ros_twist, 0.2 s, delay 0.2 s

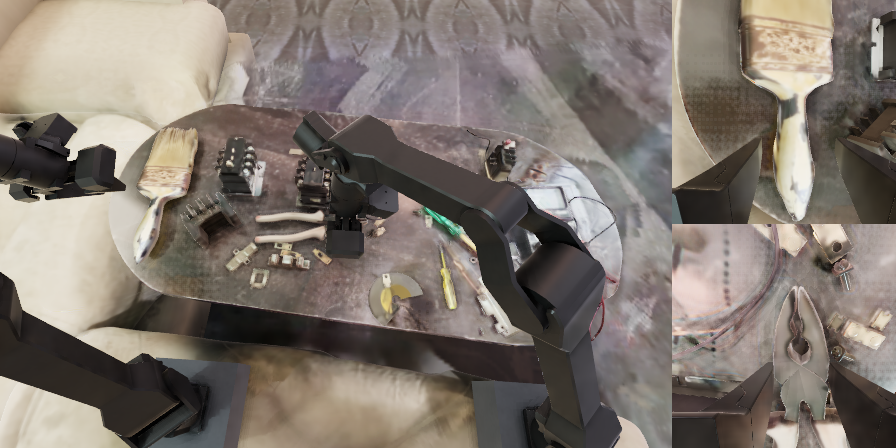R 333 52 24, 7 7 -100, -100 -2 -7, 29. L 325 455 111, 27 -29 -92, 2 -95 31, 45. Camera 51 45 590, 43 3 -90, 6 -100 0

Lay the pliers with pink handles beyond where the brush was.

right_twist: {linear: {x: 0.077, y: -0.105, z: 0.098}, angular: {x: -0.02, y: -0.20, z: 0.62}}
right_gripper: {position: 0.000}
left_twist: {linear: {x: 0.000, y: 0.000, z: 0.000}, angular: {x: 0.00, y: 0.00, z: 0.00}}
left_gripper: {position: 0.044}
